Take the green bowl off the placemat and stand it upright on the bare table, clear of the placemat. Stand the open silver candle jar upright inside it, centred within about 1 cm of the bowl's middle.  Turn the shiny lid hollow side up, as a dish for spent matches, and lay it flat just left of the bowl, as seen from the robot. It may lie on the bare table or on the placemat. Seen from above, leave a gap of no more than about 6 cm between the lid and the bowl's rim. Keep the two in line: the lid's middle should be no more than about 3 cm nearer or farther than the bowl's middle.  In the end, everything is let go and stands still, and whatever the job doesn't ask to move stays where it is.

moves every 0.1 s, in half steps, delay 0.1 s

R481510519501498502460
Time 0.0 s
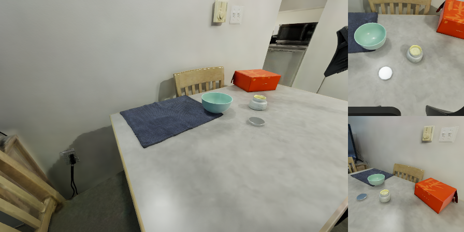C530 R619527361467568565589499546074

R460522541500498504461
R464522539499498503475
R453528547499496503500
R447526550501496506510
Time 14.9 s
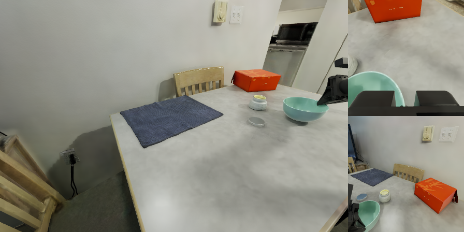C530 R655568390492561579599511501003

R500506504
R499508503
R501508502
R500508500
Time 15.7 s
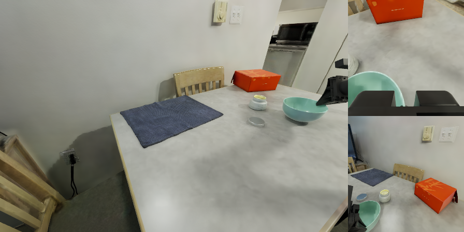C530 R655569391490559580599512504003

R501504497
hold
R501502497
R501502497
hold
hold
R501502497
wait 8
R501502497500502500540
R501502497500502500540
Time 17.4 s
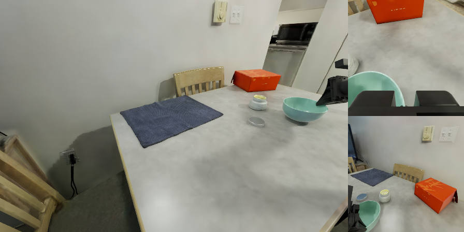C530 R655569391490560580599512504006

R501502497500502500540
R500500500500500500540
R498500501500500500524
R498498501500500500515
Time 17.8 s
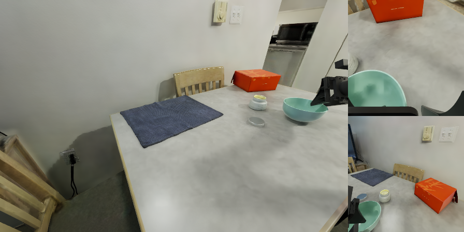C530 R655570391490560579599512504067

hold
hold
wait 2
R497476504
R494454505
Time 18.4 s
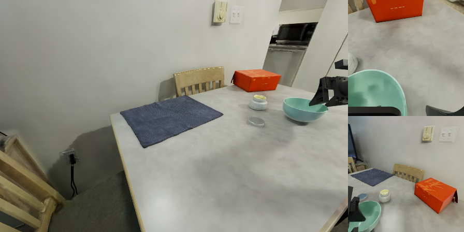C530 R655570390490560579599512503074

R469428518502494499500
R443400534505488497500
R419408544507482496500
R412434539503482494500
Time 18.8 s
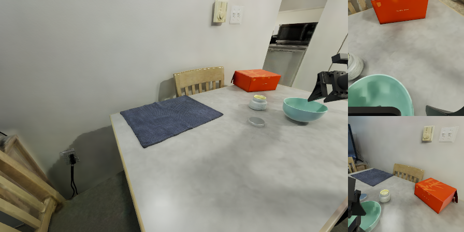C530 R650563393488562578599510507074

R418468529498484492500
R424494526494484492500
R424506528491484491500
R425502533494484492500
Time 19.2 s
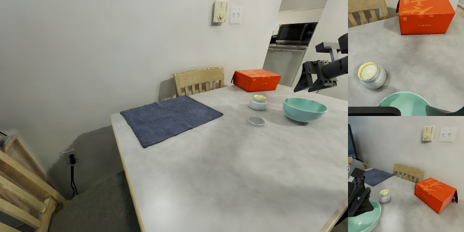C530 R636556399482561577598508517074

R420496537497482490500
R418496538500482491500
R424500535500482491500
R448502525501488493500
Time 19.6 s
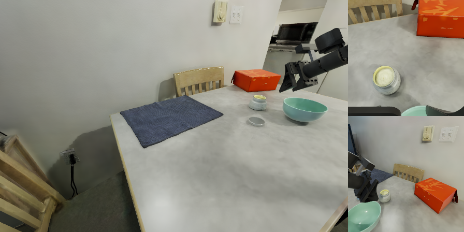C530 R623557404477564573596505526074

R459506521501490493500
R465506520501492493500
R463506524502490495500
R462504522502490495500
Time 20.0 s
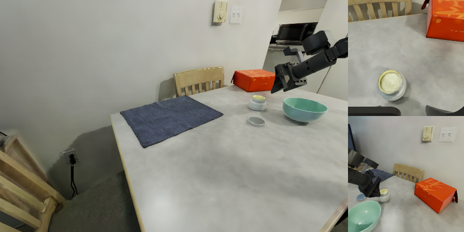C530 R616559406475565572595502531074

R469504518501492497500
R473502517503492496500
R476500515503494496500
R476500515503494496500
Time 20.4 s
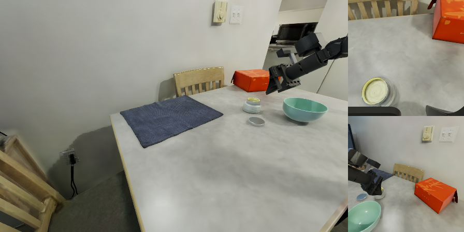C530 R612560408474566570594501534074

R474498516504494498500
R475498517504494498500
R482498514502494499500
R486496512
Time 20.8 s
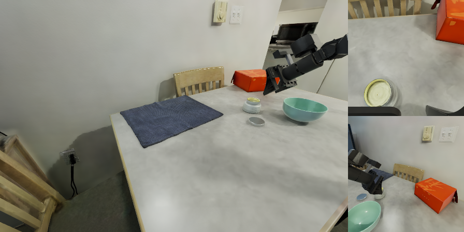C530 R610561409473566570593501536074

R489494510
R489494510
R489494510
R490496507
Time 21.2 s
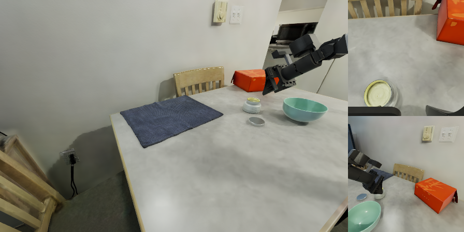C530 R610561410473567570593500536074

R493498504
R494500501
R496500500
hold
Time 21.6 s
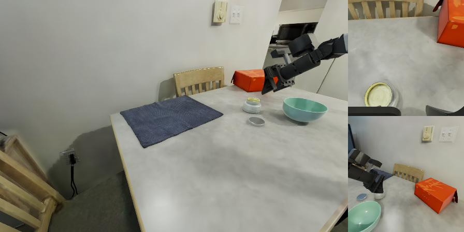C530 R609561410473566570593500537074

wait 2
R486492491500494500500
R472486481500488500500
R475488482500488500500
R470488477501488502500
R475486479503490501500
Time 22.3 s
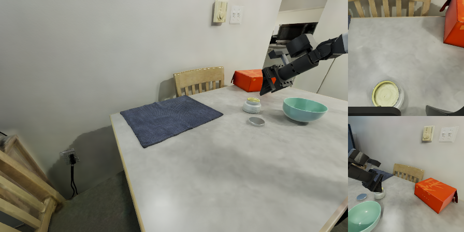C530 R605561408469567568591499541074

R477486478503492501500
R484486482
R489490483
R493492483
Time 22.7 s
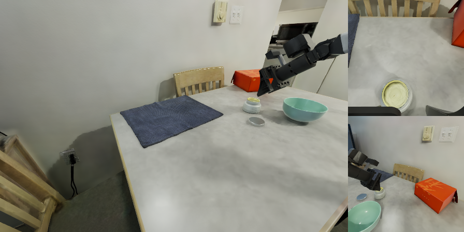C530 R601561406467567567589499545074

R495494482
R492496481
R492494484
R494490488504502503500
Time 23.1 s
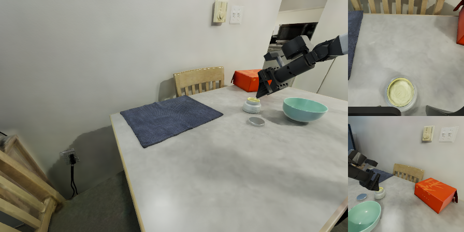C530 R599563404466568565588499547074

R498486492505504504500
R504486495505506504500
R507486496505506504500
R507484496506506503500
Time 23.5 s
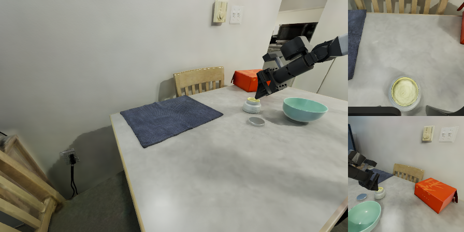C530 R597563403465568565588500548074

R508484498506506503500
R508482498506506503500
R504480500504504503500
R502480504504504503500
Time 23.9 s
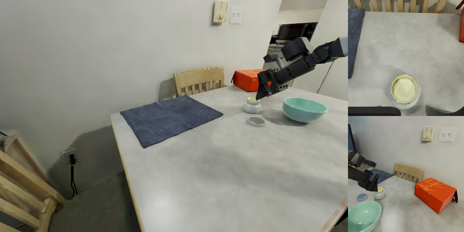C530 R598563403466568565588500547074

R500486504
R501494502
hold
hold
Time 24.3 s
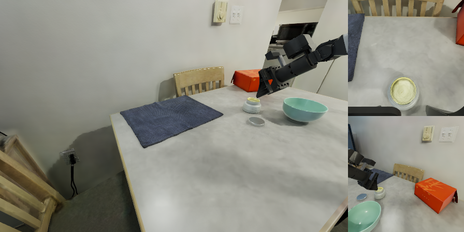C530 R598561403466566567589500546074

R490510516
R484520529
R483522532
R483538532
R488552524
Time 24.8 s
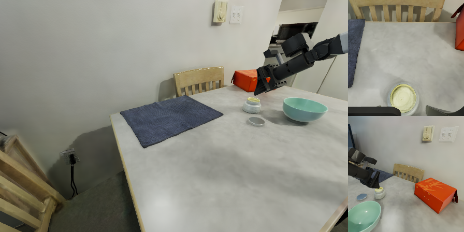C530 R596560406465564568589500545074

R487554523
R487548523
R490536519
R490532516
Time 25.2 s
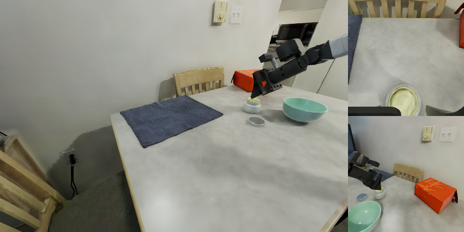C530 R595565409466566567589500545074

R492532515
R492538515
R492542515
R491542514
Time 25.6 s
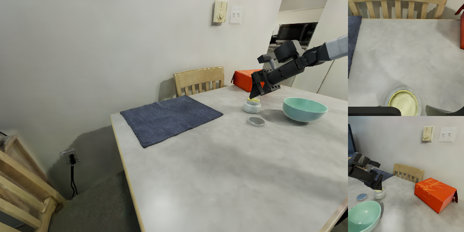C530 R595566410466565568589500545074

R493536513
R494528510
R494524510
R496524509
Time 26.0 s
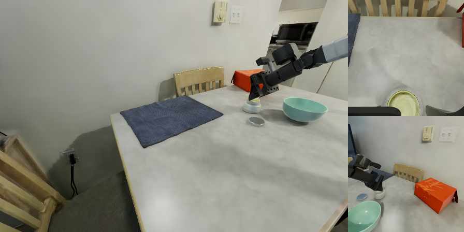C530 R594568411466565567589500545074

R495524507
R495524507
R497524504
R500518500
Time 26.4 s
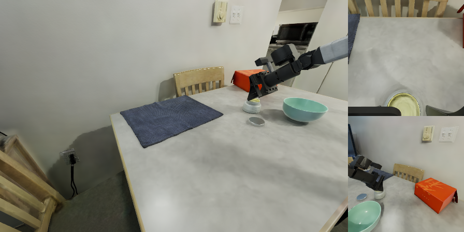C530 R594569412466565567589500545074

R500506500
hold
hold
hold
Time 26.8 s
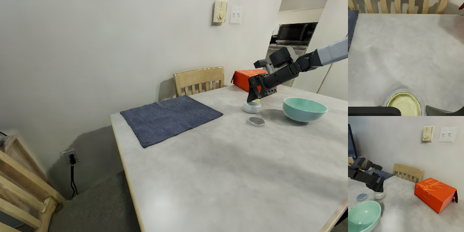C530 R594571412466566567589500545074

hold
R500500500500498500460
R500500500500498500460
R500500500500498500460
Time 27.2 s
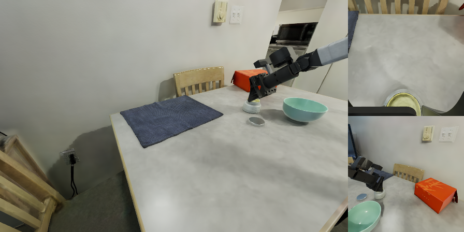C530 R594571412466566567589500546058

R502500499500500500460
R502500499502500499460
R502500499502500499460
hold
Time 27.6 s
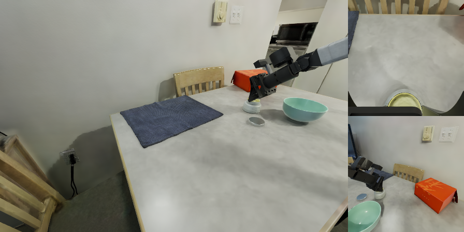C530 R594571412466566567589500546055

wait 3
R505476497
R509450495
R516414492500502500490
R521376489
R529342487504506503490
R520350499510504506490
R529340499513506507490
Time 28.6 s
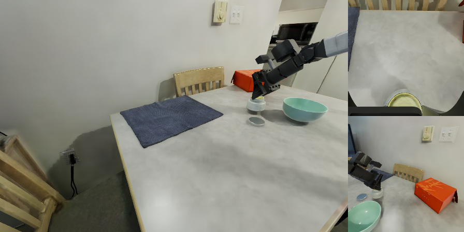C530 R596564408468570563589500546055

R554360487510512506490
R579376470506516503490
R595400457505518502490
R599426453505520502490
